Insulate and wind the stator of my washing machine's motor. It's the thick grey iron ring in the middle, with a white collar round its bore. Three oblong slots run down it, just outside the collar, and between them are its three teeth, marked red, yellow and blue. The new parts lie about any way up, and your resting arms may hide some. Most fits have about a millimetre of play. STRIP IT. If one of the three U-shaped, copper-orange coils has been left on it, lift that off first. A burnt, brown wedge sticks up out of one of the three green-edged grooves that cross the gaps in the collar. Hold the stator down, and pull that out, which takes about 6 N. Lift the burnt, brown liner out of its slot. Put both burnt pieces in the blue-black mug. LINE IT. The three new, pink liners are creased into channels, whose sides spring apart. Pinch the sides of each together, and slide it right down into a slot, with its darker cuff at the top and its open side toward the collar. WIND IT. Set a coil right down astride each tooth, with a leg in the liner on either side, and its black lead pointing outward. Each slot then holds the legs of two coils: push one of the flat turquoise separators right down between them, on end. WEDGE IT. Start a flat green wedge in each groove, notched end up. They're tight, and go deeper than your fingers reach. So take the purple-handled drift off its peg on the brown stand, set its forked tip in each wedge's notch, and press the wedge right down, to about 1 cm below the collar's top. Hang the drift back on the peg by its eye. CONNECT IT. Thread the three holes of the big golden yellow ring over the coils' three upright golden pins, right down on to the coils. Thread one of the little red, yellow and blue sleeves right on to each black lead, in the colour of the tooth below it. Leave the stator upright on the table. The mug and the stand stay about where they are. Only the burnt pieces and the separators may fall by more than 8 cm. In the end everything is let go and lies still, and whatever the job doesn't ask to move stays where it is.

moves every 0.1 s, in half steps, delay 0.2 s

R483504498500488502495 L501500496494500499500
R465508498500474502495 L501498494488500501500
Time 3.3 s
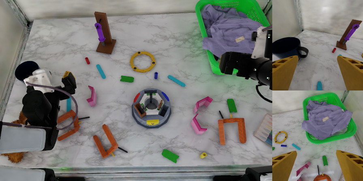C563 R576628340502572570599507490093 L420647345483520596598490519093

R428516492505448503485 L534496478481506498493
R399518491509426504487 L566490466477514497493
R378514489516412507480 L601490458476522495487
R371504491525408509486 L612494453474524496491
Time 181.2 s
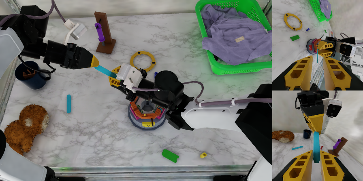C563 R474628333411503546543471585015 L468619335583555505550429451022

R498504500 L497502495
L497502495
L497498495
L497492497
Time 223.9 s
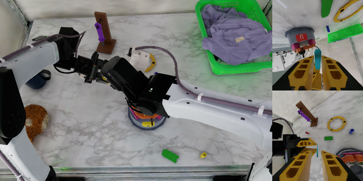C563 R484634336470563572587549494021 L479644340587548493523470593015

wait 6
R502504500500500498479
R502504500500500498479
R502502500500500498494
hold
hold
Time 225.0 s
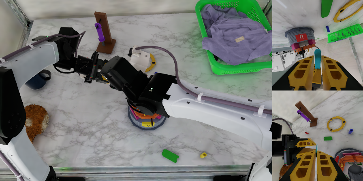C563 R484634336471563572587548493002 L479644340587548493523470593015

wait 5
L500500498500500500514
L500500498500500500512
L500500498500500500510
L500500498
hold
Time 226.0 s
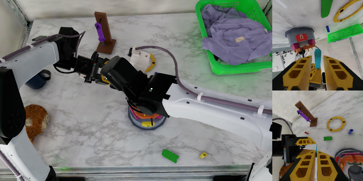C563 R484635336471563572587548493002 L479644340587548493523470593026

hold
L484490491498502500500
L466482485496504499500
L455474494502506500500
L446472504506504499500
R512496491491496486499 L460486495516510500500
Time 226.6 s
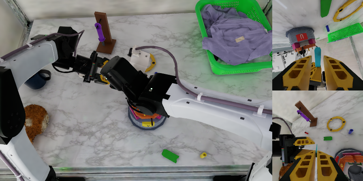C563 R484635336471563572587548493002 L476641341587548494524468592026

R526492482483492469499 L477500479525516502500
R554476469469480446499 L487508460559534507500
R582472456457472428499 L485512446593550511500
R607484459450472425499 L482506439616560514500
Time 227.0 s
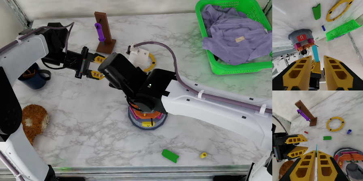C563 R484630335473568568591541494002 L471640342587548496529456585026

R623506457448476426499 L479496445631564517500
R616538459453482437499 L478496450636568520500
R595552459459488448499 L478504450635570522500
R564558465469490464499 L478508450633572524500
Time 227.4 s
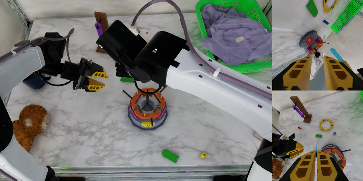C563 R494622335485582556598519498002 L470641332585552497547426549026

R539552472480492478499 L478510450632572527500
R525536482487494487499 L478510450630574529500
R521530485489498488499 L478510452630576531500
R518516490494498491499 L478510452629578532500
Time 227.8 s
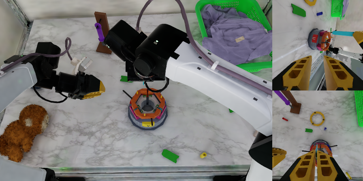C563 R502628331496590544600504501002 L468641321581559504558422476026

R518514490494500493499 L480512451625580535500
R518514490494500493499 L482512451615574535500
R518514490494500491499 L484512450606568533500
R517514492494500493499 L487510462583552528500
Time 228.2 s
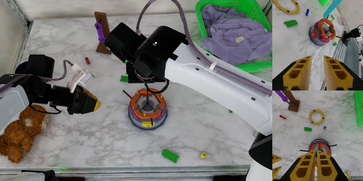C563 R502629331497590544600503501002 L466642311576564512546460421026

R515510492495500495499 L490508474563540522500
R511508493497500495499 L493508489541524517500
R507500494 L493510496526514513500
R501498498 L493510497517508510500
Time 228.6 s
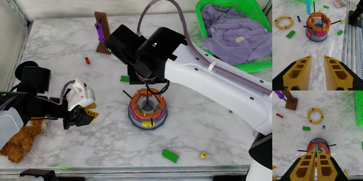C563 R504631330499591542600501501002 L465642305574565517529491405026

R501496498 L494508499512504507500
R500496498 L494508499510504508500
L496508499510502506500
R498496500 L496504499508502506500
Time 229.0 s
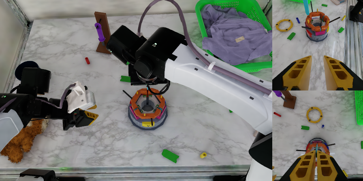C563 R504631330499591541600500501002 L464643305573566517526495404026

R500496500 L498502499505500503500
R500496502
R500496502
R500496502
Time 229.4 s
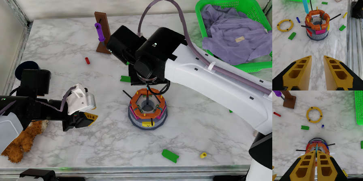C563 R504631330500591541600500501002 L464643305572567519526499403026

hold
hold
hold
R500496500
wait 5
R499508502498500499499
R499518502497500497499
R499528502495500495499
R497538503494498491499
R496536501494498491499
R496536501494500491499
R498536500494500491499
R499532502494500493499
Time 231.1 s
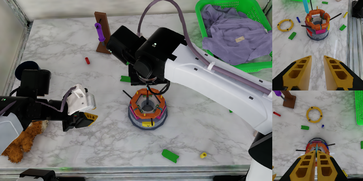C563 R504631330500591541600500501002 L464643305572567519526499403026

R499530502494500493499
R499530502494500493499
R496526501495500495499
R498516500
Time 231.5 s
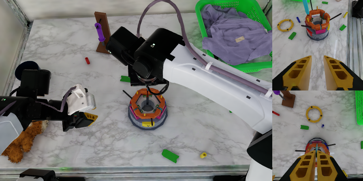C563 R504633330501591540600499501002 L464643305572567519526499403026

R500504500
hold
hold
R498506499498500500499
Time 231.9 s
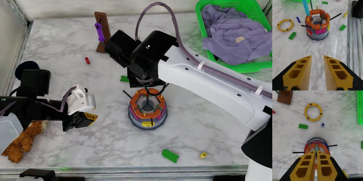C563 R504635330503592539600496501002 L464643305572567519526499403026

R498514499498502499499
R496522499495504497499
R496528499495504497499
R498522499495504497499
R498510499
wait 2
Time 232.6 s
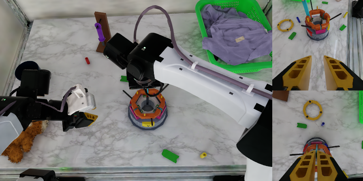C563 R503639330505593537600494501002 L464643305572567519526499403026

hold
hold
hold
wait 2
R500496500
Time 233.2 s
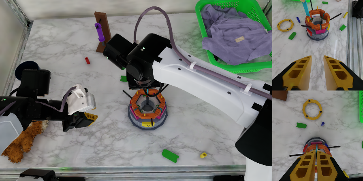C563 R503639330506593537600494500002 L464643305572567519526499403026

hold
R493502506509498510499
R484508510517496519499
R491530506514494517499
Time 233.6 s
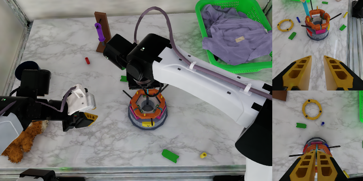C563 R503640330506593536600494500002 L464643305572567519526499403026

R495528505517496519499
R499520502514496515499
R502518500511496510499
R500502500508496508499
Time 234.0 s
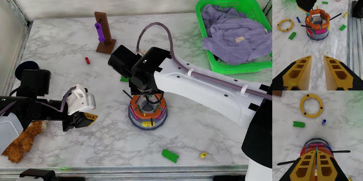C563 R504650330503592539600497499002 L464643305572567519526499403026

R502500500505496505499
R502500500503496503499
R502500500503496503499
R503500497503496503515
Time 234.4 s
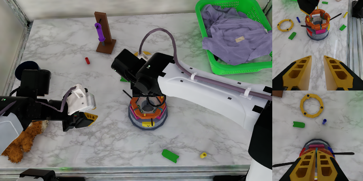C563 R504650330501591541600499499002 L464643305572567519526499403026

R501502498502494501515
R501500498502494501511
hold
hold
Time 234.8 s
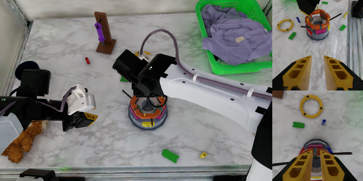C563 R505650330500591542600500500016 L464643305572567519526499403026

hold
hold
hold
hold
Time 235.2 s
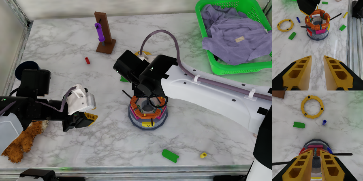C563 R505650330500590543600500502016 L464643305572567519526499403026

hold
R504488493498502499500 L500500510488490501500
R509474486497502497500 L501498520475480500500
R507448484500500498500 L503494547446456498500
R502420483502500501500 L505490573422434500500
